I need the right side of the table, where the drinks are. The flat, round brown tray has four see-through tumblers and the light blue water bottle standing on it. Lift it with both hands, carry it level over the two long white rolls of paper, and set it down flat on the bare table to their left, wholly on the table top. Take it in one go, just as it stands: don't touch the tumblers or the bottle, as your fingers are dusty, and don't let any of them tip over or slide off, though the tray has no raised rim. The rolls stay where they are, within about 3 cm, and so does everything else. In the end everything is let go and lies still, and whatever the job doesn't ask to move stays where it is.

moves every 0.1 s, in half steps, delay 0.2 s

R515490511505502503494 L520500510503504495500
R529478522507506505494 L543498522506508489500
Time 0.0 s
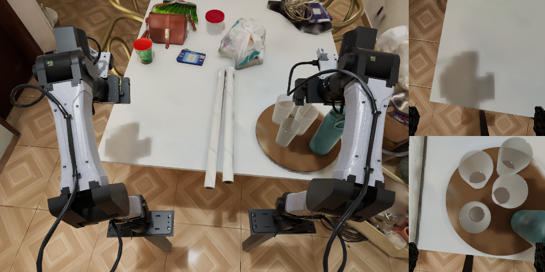C560 R574637361498589545600502500094 L435634360498588548600500505094

R547468537512508510492 L566498533508512482500
R553460546517506511495 L585498543509514476500
R553458546519504514500 L592500548510514471500
R532466536517500511500 L571500538507510476500
R532470536517498513494 L571500538507508474500
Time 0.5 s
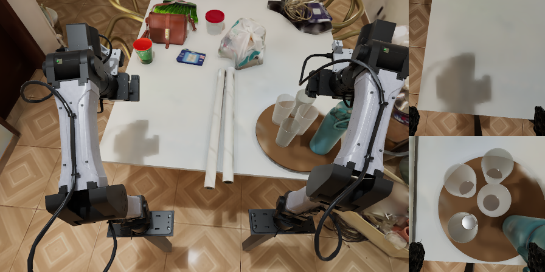C560 R583634366500588548600505492084 L444633364505586550600495498094

R538472537519498514494 L580498538506510472500
R556468543522502518500 L595500541508514468500
R540474536517500515500 L576500533504510472500
R539478539519498514494 L576502533504508472500
R542482536520498516494 L583500534504510471500
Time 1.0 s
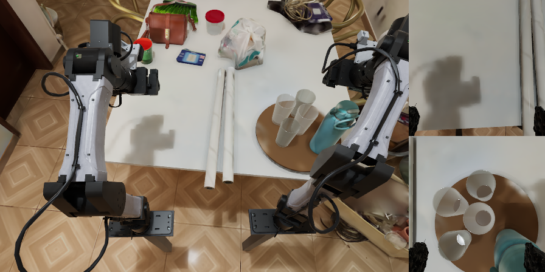C560 R595631372497584554598513486079 L458634370520584551598483490094

R559482539522500518500 L598502537504514469500
R548484533519500514500 L578502531502510473500
R543490532520498516494 L580502530500510471500
R545494527520496518494 L586502529500510469500
R561496530523498520500 L601506532499512467500
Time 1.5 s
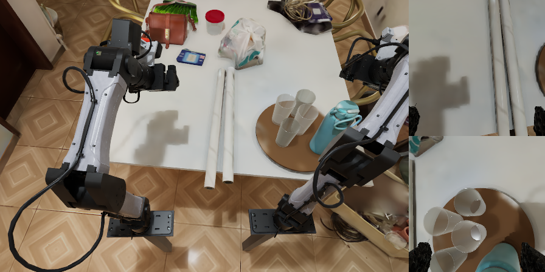C560 R606631377492580560596523482072 L471635374533580550594471483094

R550498524517498515500 L581506526499510474500
R543506522518496517495 L579506524498508472500
R543508520518494517495 L583506525498510472500
R555514517519496521500 L599510526495512468500
R546510515515496515500 L582508522497510474500
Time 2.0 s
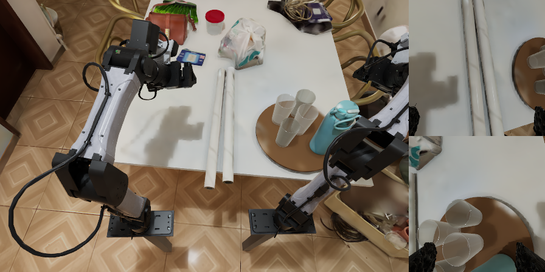C560 R617635380486575565592534480064 L485638378546576546589459479094

R539520512516496517494 L580512522494510473500
R535522509516494517494 L584514521494510473500
R542530507517494521500 L599520522493512469500
R538530504514496519500 L581518516493510475500
R533538501512494520494 L579518516493510475500
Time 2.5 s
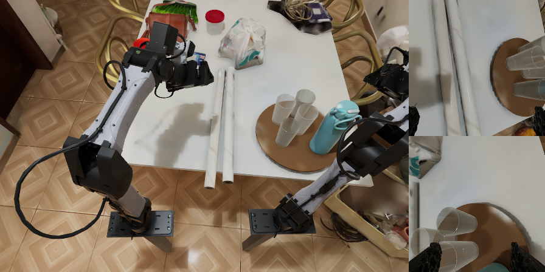C560 R629642380480570568587545479057 L501642382558571540581447475094

R526536499514494519494 L581518518494510473500
R530546496513494522500 L594526519492512471500
R522542497510494520500 L576524513491510477500
R517554494509494523494 L576526513491508477500
R511556492509494525494 L576528511493508475500
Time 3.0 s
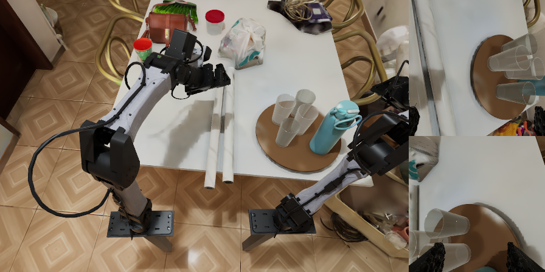C560 R637650379474567570582553479052 L513648385566567533575438475094

R511564485510494529500 L588538512490510473500
R510554488509496525500 L571532509492510479500
R503560487508496527500 L569536508492508479500
R497560486510496527500 L569536506492508479500
R496568482510494529500 L579548506491510477500
